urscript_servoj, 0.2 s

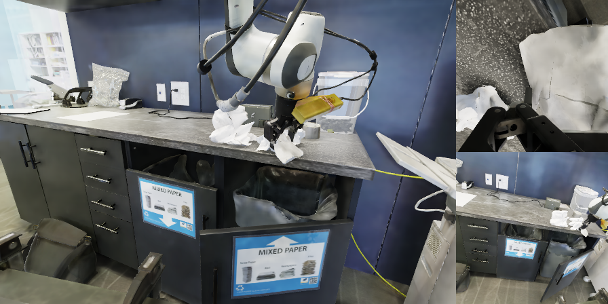R joints -40 44 20 -101 -1 162 -72, 699 -249 35, 38 6 -92, -66 72 -22, 66. Camera 14 -229 226, 93 20 -32, 22 -98 2
servoj([-0.6996, 0.7678, 0.3535, -1.7552, -0.0180, 2.8355, -1.2482])
rq_move(64)

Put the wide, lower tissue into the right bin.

servoj([-0.6927, 0.7653, 0.3473, -1.7608, -0.0156, 2.8515, -1.2382])
rq_move(182)
